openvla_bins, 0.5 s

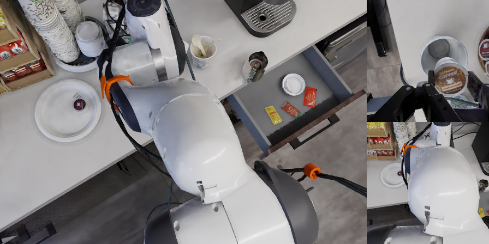R -77 -142 957, 0 26 96, -37 -90 24, 47. Camera 1086, 0 -26 -96

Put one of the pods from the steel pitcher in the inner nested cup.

127 144 174 128 128 127 135
